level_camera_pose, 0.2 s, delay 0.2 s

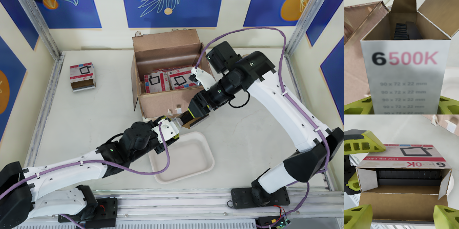R 78 665 409, -50 86 1, 66 38 65, 50. L -4 747 389, 66 38 65, 54 35 -76, 37. Camera 942, -1 86 51, 100 1 0
R519666352450586501566538565050 L499687347566538565554535424037

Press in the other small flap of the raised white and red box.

R520666352448586502566538565050 L499687347566539565554535424026
